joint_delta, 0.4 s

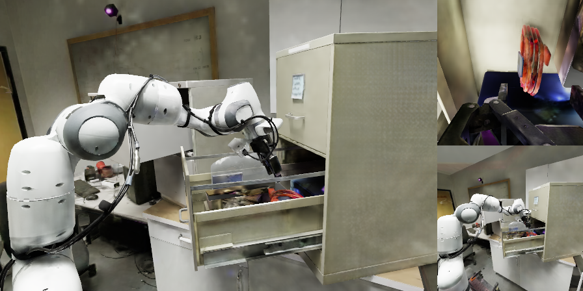R joints -19 8 0 -97 -12 123 32, 637 -261 334, 24 -27 -93, 72 69 -2, 70. Camera -174 -568 662, 81 54 -24, 54 -84 -6

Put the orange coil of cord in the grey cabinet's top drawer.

R489541497473495585500501
